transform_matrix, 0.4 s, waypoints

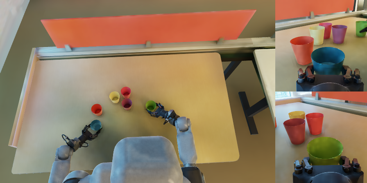R 519 -124 36, 60 65 -47, 74 -68 0, 68. L 393 251 39, 70 -62 -36, -66 -75 0, 68. Camera 14 -24 1375, 43 -1 -90, -5 -100 -1
right matrix: 0.317 0.738 0.596 0.519 0.346 -0.675 0.651 -0.124 0.883 0.000 -0.470 0.036; gripper: 0.068
left matrix: 0.268 -0.662 0.700 0.393 -0.238 -0.749 -0.618 0.251 0.934 -0.001 -0.359 0.039; gripper: 0.068

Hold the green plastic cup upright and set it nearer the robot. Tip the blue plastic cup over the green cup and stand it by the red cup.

right matrix: 0.320 0.735 0.598 0.519 0.345 -0.678 0.649 -0.124 0.882 -0.001 -0.471 0.037; gripper: 0.089
left matrix: 0.271 -0.663 0.698 0.392 -0.237 -0.748 -0.619 0.251 0.933 0.003 -0.360 0.037; gripper: 0.089
